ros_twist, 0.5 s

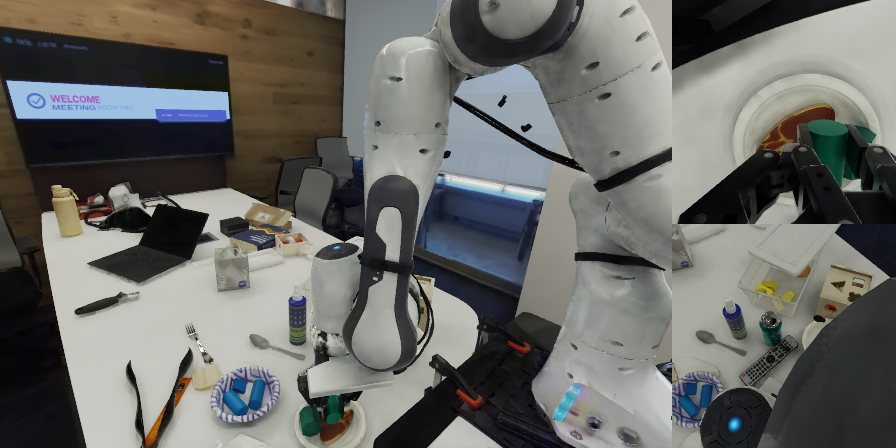R 323 265 85, 0 0 -100, 49 87 0, 29. Camera -35 584 637, 71 -63 -33, -66 -75 2

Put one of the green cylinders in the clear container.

twist: {linear: {x: 0.038, y: -0.042, z: 0.031}, angular: {x: -0.01, y: 0.05, z: -0.10}}
gripper: {position: 0.000}
